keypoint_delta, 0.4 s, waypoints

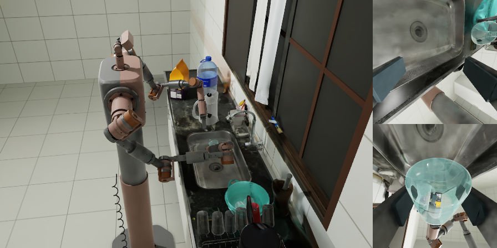R 172 1222 1531, -12 63 76, -96 11 -25, 52. L 117 1212 1736, 10 74 -66, -3 -66 -75, 78. Camera 1445, 0 56 83, 100 0 0

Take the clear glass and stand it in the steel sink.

R458556578515440527523441549 L500500500500503503500497496
